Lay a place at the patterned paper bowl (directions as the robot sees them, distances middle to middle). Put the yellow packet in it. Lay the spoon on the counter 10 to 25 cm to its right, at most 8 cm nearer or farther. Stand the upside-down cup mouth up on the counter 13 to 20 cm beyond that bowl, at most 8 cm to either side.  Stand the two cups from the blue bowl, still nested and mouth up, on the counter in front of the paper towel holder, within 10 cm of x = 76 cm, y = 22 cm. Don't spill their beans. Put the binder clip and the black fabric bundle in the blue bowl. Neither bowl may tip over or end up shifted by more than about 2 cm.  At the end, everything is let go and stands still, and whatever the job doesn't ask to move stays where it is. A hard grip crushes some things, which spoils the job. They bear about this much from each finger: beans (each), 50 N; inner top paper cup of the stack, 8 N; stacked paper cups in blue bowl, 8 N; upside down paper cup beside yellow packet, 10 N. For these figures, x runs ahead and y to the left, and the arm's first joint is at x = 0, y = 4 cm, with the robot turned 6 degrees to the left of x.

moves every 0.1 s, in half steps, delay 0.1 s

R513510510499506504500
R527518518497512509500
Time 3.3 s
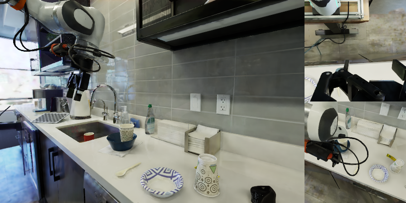C506 R423515389476596485429493570083e390445292

R546530533498522514500
R561538547496530518500
R565540556496534521500
R567540563496534524500
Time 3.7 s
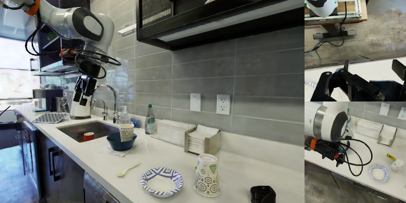C506 R429520391469594485436491576083e394444297

R568538568496534524500
R568536568496536524500
R567534569495536523500
R565534571495536523500
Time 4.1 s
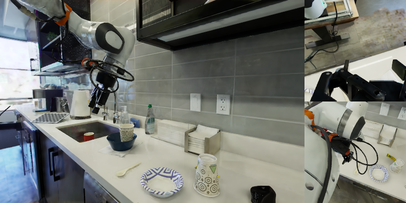C506 R439527398456589489451486586083e403444307

R565534573495536523500
R564536575495536523500
R563538579495536523500
R561538581495536523500
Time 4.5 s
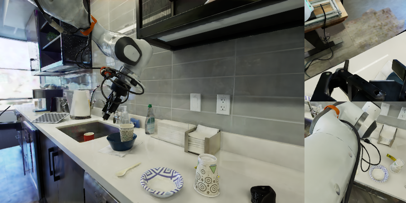C506 R447534406445584495468484593083e414446318

R559538583495536523500
R557538585494536524500
R556538586494536524500
R555540588492536523500
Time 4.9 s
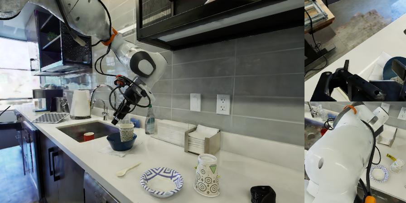C506 R455541415436577504486484598083e424450327

R550540589493536521500
R548540592493536521500
R543538594493536521500
R542538592495536523500
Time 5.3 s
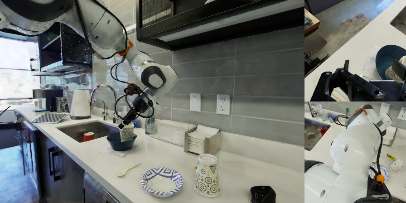C506 R461548426429569513504486599083e434457335

R541538594495536523500
R539538595493534521500
R536540595492534523500
R533536593493532521500
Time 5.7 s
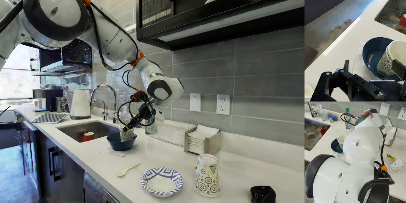C506 R465554438425562523522490597083e441464341

R529526574495526517500
R526522566495522514500
R523514560496520513500
R521510559497520511500
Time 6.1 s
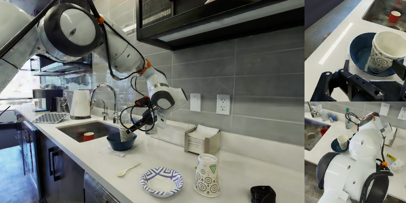C506 R468560446423556531534495594083e446471346

R520510552497518511500
R517508543497514509500
R515506536499514507500
R515504536499512507500
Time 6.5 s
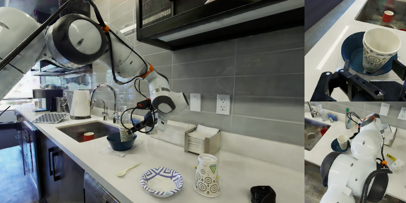C506 R469562451423553535540497592083e448475348

R514502535499512507500
R514502535499512507500
R514504535499512507500
R512502531497512506500
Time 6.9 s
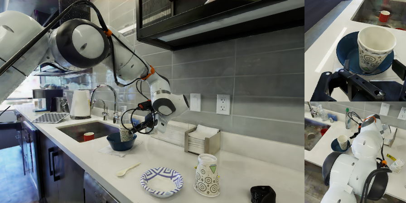C506 R470564454423552537543498590083e449476349

R512500525499510504500
R510496521499508504500
R508494518499506504500
R509494517500506503500
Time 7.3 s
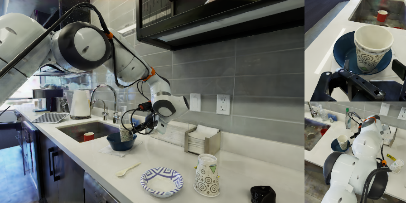C506 R471564455423551539545499589083e449477350

R507494515
R507496513
R504498510
R503500506
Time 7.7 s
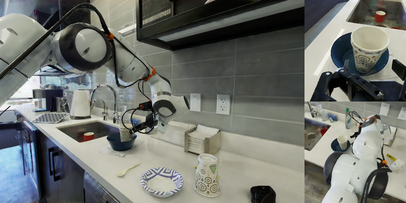C506 R471564457424550540547500588083e450478350

hold
hold
hold
hold
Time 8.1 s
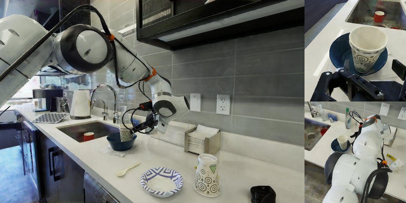C506 R472564458424550541547500588083e450479350

hold
R485510507
R471520516
R455534524
R443542528
R438546524
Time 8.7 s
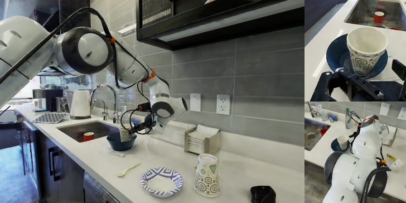C506 R469566461424549541547500588083e450479351

R438542521
R445536514
R452530510
R469520501
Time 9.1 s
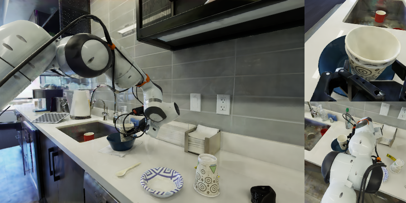C506 R460572466423549541547501588083e448481354

R482514496
R490508490
R493506490
R493506490501498499495
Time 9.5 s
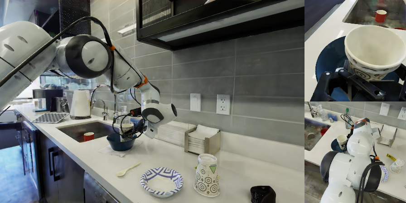C506 R458573467423549541548501588083e447481355

R493506490501498499495
R493504490501498499495
R494502492
R498500493
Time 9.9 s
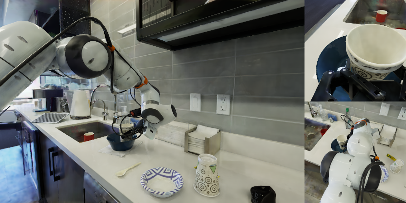C506 R458574466423549541547501588078e447481355

R500498494
R501496496
R500494497
R497494497
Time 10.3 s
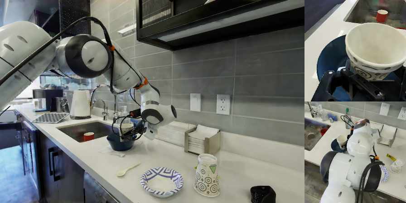C506 R458574466423549541547500588078e447481355

R497496497
R499486499
R501478499
R501462499
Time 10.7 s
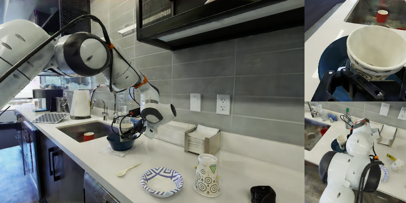C506 R457573466423550541547500588078e446480355

R500450500
R497438497
R496430496
R494420494496500504500
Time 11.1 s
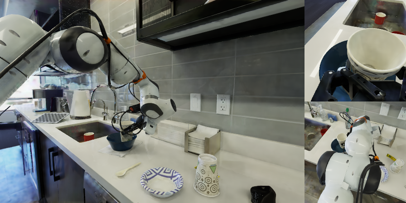C506 R458567466424550542547497588078e445477353

R494416492494500506500
R494422492493500504500
R494430489493498504500
R494456489493498504500
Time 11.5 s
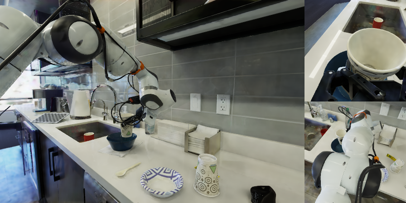C506 R458555467425550543548496588078e443472350

R495478487492498506500
R495494487492498506500
R497502489492498506500
R496500490492498506500
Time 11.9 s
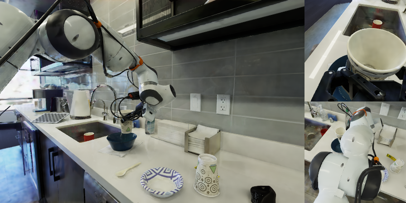C506 R458551467425550543548496588078e441470349

R497498492493498504500
R500498494494498503500
R501500496
R503500497
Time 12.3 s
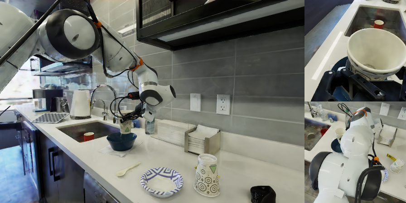C506 R457551466424550542548499588078e442470349

R506500500
R507498501
R506498503
R504500504
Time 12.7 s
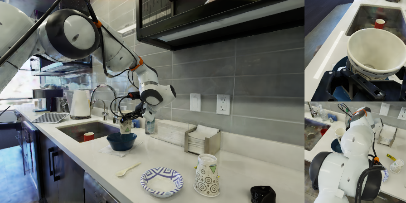C506 R457551465424550541547500588078e442470349

R500502506
R499502504
R499504504
R499504504
R499504504
R500502503
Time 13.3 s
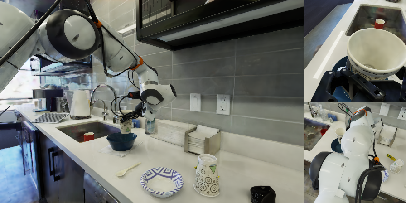C506 R457550465424550541547500588078e442470349

hold
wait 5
R516500501500508500500
R533500501500516500500
R558500503500528500500
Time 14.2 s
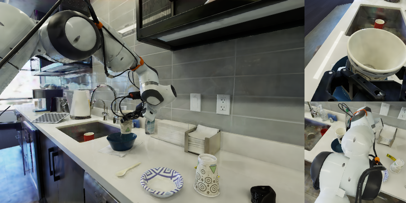C506 R458551465424550541548500588078e442471349

R578500505500538500500
R588498506501546501500
R589498502501550501500
R586498499501550501500
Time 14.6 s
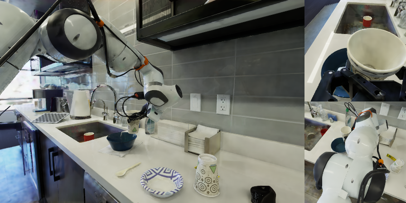C506 R470551467431550552561500579078e444471347

R585498495500552500500
R583498494500552500500
R583498491500552500500
R582504487500552500500
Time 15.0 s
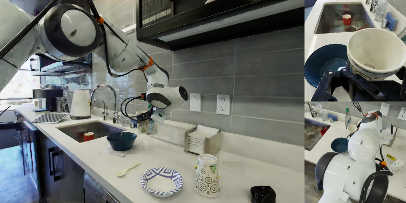C506 R485552469445550567578500563078e445470346

R583508485499554499500
R582518484499554499500
R580522482499554499500
R576532481497554500500
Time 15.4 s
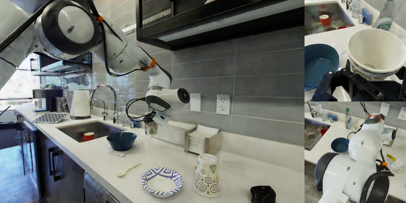C506 R499554470463549579591500542078e445469345

R573542481497554500500
R560556483499548499500
R549570486497542497500
R531560488498528496500
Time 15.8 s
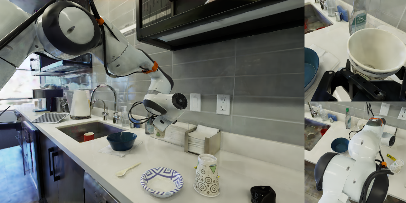C506 R510559469483549585598502519078e445470345

R517564488497516494500
R508560488497510494500
R507552490498508493500
R507548490498506493500
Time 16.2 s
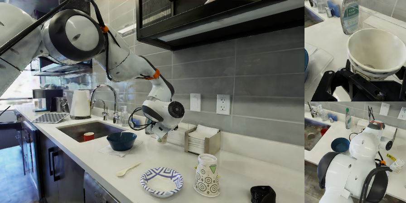C506 R513567469488549586599503512078e446472347

R507542490498506493500
R507536490498506493500
R508530488500506492500
R508528486500506492500
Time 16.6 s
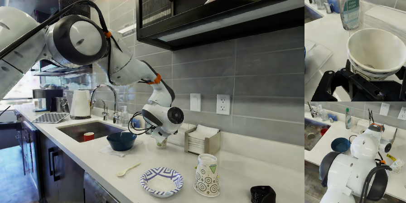C506 R512573468488550586599504512078e447474348

R508526483500506492500
R507528481498506493500
R505528477498506493500
R504524479498506493500
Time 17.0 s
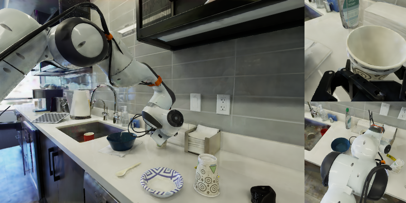C506 R512575468489549586599503511078e448475349

R505520480498504493506
R504516482498504493506
R502512483498504493505
R502512483497504494500
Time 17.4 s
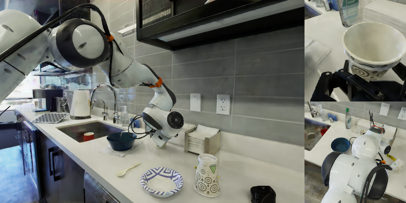C506 R512576467489549586599503511084e448476349

R501512484497504494500
R501510484497504494500
R498506487
R497500492
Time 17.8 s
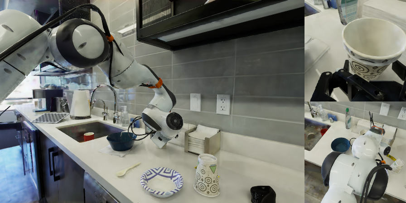C506 R513578466491550586600501510084e448476349

R497496494
R497492497
R496490499
R496492499
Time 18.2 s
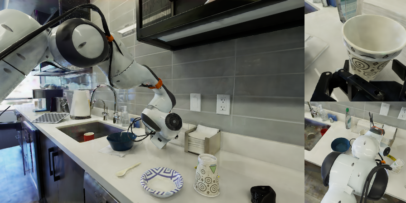C506 R513578465492550586600500509084e448475349

R496496499
hold
hold
hold
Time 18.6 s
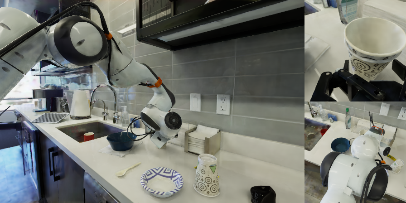C506 R513577465492550586600500509084e447474348

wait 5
R501494479
R498486459
R501476432
R502466414
R507458402
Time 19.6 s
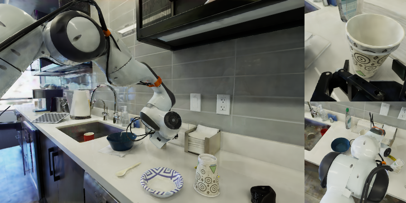C506 R513577460493552585600500508084e447472346

R507454399506494503500
R510452402506492503500
R513454405506488503500
R515458406504488501500
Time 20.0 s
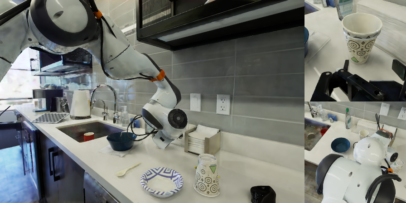C506 R517571447494550586600500507084e445466339

R515460409503486503500
R515460412503486503500
R515460412503486503500
R516460413502488504500
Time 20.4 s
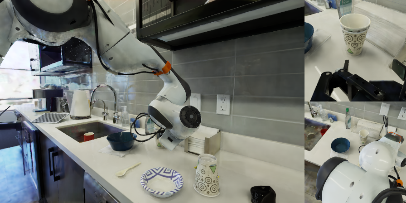C506 R522565434492549587600499510084e445462333

R518460412502488504500
R518460412502488504500
R518462412500488506500
R518462412500488506500
